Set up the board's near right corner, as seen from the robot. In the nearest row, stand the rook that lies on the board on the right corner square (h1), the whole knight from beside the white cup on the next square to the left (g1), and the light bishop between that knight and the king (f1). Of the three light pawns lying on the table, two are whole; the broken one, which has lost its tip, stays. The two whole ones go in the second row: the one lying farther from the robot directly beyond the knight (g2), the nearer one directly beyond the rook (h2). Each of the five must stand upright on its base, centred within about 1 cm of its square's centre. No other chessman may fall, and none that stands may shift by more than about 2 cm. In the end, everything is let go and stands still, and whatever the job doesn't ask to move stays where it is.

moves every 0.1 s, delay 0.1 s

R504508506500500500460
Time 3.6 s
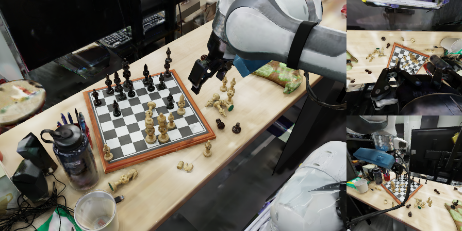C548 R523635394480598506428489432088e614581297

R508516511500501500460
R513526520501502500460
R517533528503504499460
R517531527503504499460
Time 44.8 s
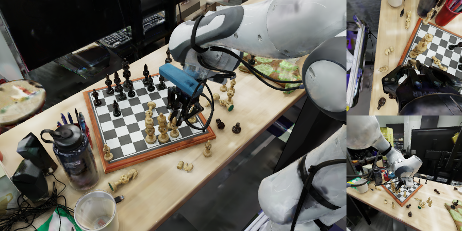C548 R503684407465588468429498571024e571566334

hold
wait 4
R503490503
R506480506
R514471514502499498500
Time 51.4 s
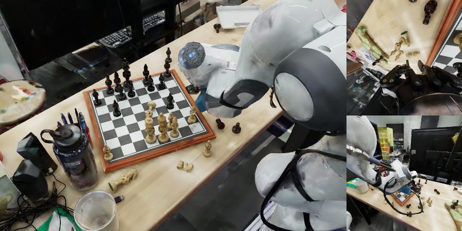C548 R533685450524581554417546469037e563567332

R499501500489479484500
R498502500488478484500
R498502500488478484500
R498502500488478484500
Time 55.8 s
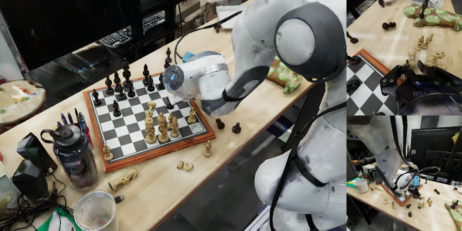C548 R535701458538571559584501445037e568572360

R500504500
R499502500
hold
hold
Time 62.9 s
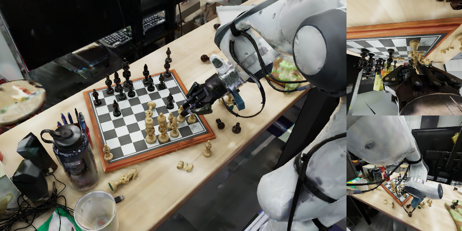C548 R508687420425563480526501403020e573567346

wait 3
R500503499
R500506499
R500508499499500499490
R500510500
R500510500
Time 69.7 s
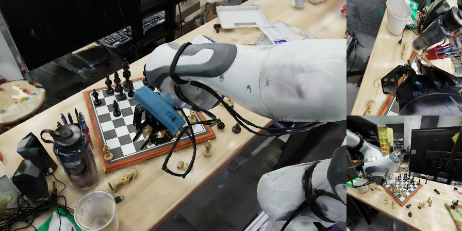C548 R477677378446579472428473564029e569570306

R492522485480522492500
R491524483482519493500
R491524483485516493500
R492522484487513494500
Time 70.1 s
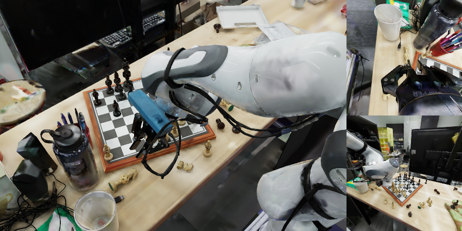C548 R474683374445577469440489579029e567569311

R494518486490511495500
R495515489493508496500
R496513491495506497500
R496511492496504498500
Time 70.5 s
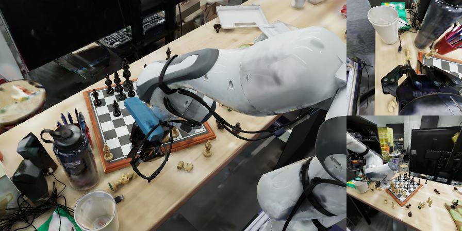C548 R472687372445577467446496584029e566568315

R496510492497503498500
R496510492497503498500
R496510492498503498500
R496508493498502498500
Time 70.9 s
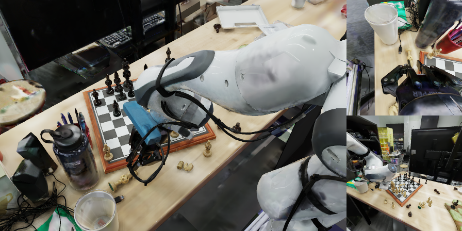C548 R471690370445576467447498585029e565568318

R497505494498502498500
R498502495
R498501497
R498500497
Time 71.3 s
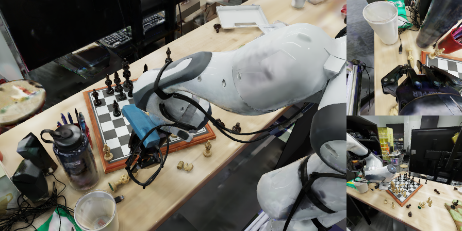C548 R471692370445577467447499585029e565567319

R498500497
R498500497
R499500498
hold
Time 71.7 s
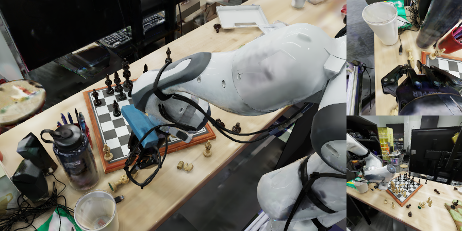C548 R470692369445577467448500586029e565567319

hold
hold
hold
R496507499500501501510
R492514498500502501510
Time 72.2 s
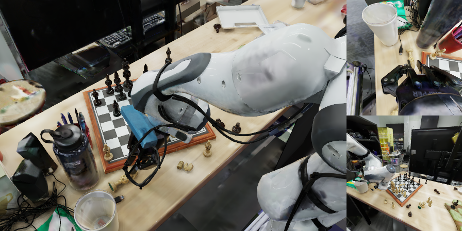C548 R470692369445577467449500586032e564567320

R492514497500501501506
R491516495
R491515496500500501500
R490514496
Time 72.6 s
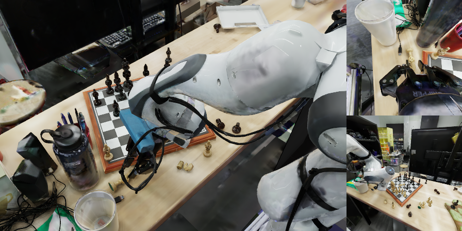C548 R468696368445577468452501587038e563567324

R491512496
R492510497
R492509497
R493509497
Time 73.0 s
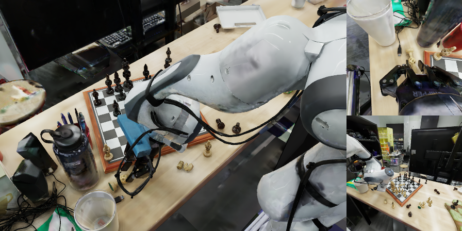C548 R466699367445577468452502588038e562567330

R493509497
R493508497
R494506498
R496503498
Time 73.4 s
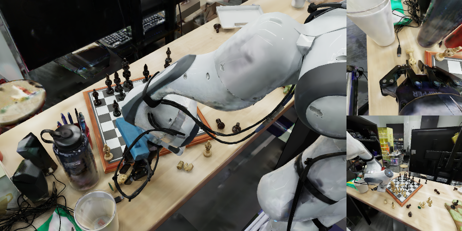C548 R465702366445577468452502588038e561567333

R497501499
R498500499
R498500499
hold
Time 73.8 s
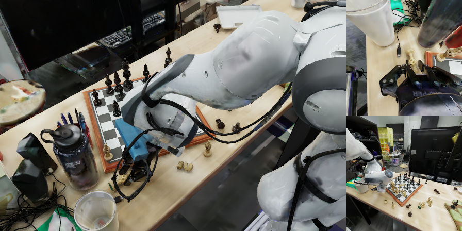C548 R465702366444577468452502588038e560568335

hold
hold
hold
hold
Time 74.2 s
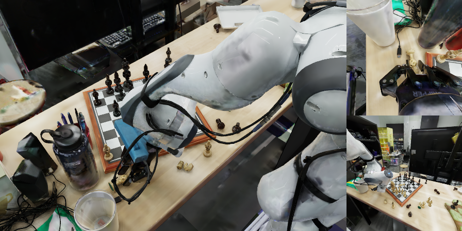C548 R464702366444577468451500587038e560568335

hold
R500500501500501500462
R500500501500501500462
R500500501500500500466
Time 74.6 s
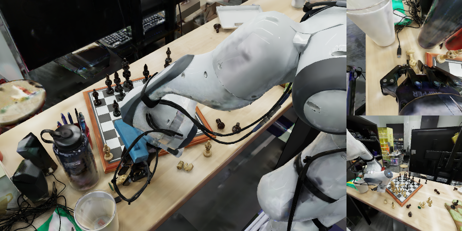C548 R464702366444577469451500587026e560568335

R501500501500500500475
R501500501500500500475
R501500501500500500475
hold
hold
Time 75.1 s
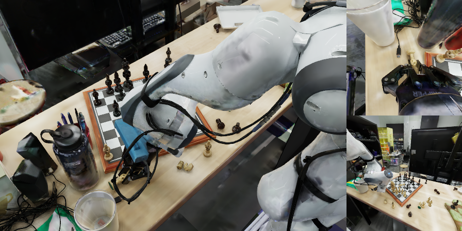C548 R464702366444577469451500587025e561567333

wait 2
R502489501
R504479502
R510466507502496502490
R517455512505493503490
R523453514509489505490
R527457513512486506490
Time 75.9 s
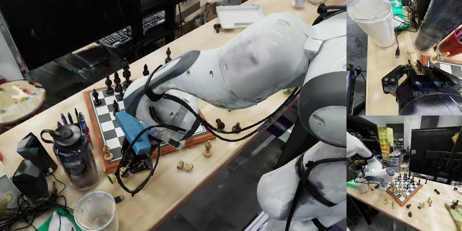C548 R465693370442575468447495585025e563567326

R529464509514483508490
R529469507515481508490
R528472507515480509490
R527473507515480509490
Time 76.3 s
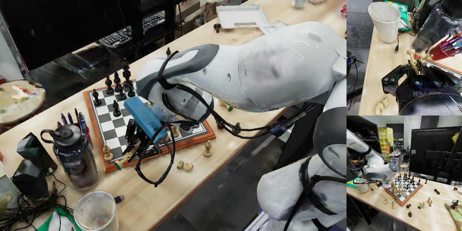C548 R470684375440574469435477572025e567568316

R527474507515480510490
R527475506516480510490
R528476506516480510490
R528477506517481509490
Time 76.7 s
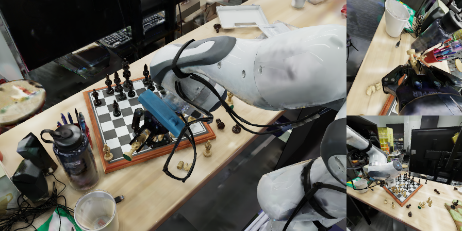C548 R476677380437572469426458553025e569568311

R528478506517481509490
R528478506517481509490
R529479506518482510490
R530480506518482510490
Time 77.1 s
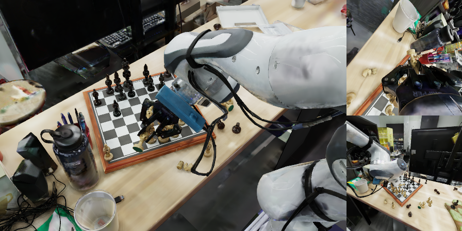C548 R482672384435570471424443531025e572569308

R530482506518482509490
R530483506518482509490
R529484506519483509490
R529485506519483509490
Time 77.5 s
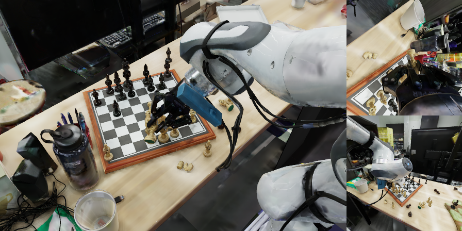C548 R487668388433569473427432509025e573569306

R529487505520484509490
R529487505520484508490
R529488505521484508490
R529489505521484508490
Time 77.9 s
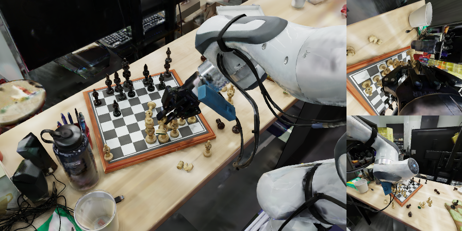C548 R495665394430568478436426480025e575570304

R529490505521484508490
R529491505521485508490
R528493506521485507490
R527494506522485507490
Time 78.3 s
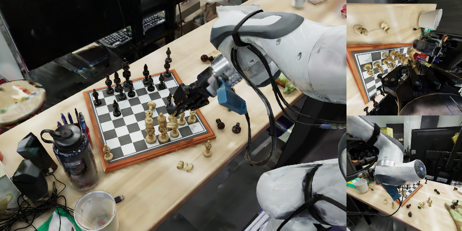C548 R502663399427566483446429455025e577570304

R525497506522485506490
R524499507523486506490
R522504508523486506490
R520509510523487506490e511498506
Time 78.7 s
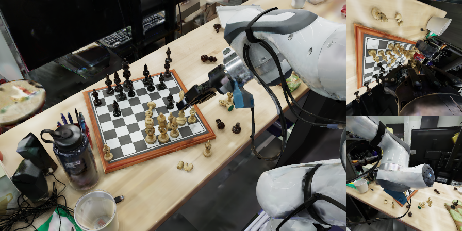C548 R508663403424564488459439433025e578570305

R515514511523488505490
R510519512523488505490
R503522510522489505490
R498523509520490504490
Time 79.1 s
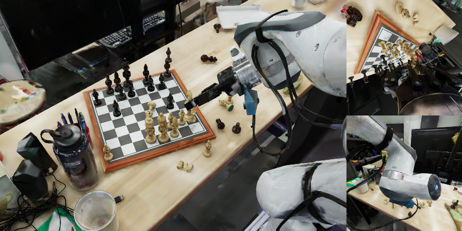C548 R513667408422562494471455416025e579569308

R496524507518491504490
R494525506516492503490
R494526505513494503490
R495525505510495502490
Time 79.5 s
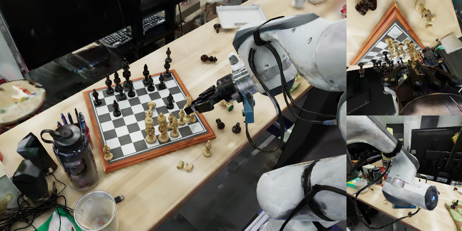C548 R511674410420560499479470407025e579567315

R496523504508496502490
R497517503506497501490
R497513502504498501490
R497510502
